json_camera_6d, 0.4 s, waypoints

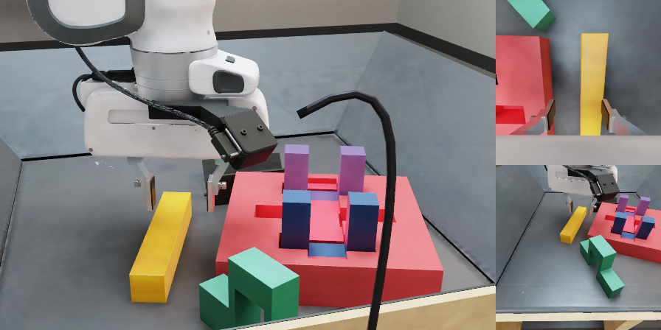R -77 39 706, 0 92 39, -100 -3 5, 62. Camera 390, 0 -92 -39
{"arm": {"position": [-0.077, 0.039, 0.706], "rotation": [-0.053, 0.391, -0.919, -0.999, -0.025, 0.047], "gripper": 0.062}}

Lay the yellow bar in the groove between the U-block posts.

{"arm": {"position": [-0.102, 0.051, 0.719], "rotation": [-0.055, 0.393, -0.918, -0.998, -0.022, 0.050], "gripper": 0.062}}
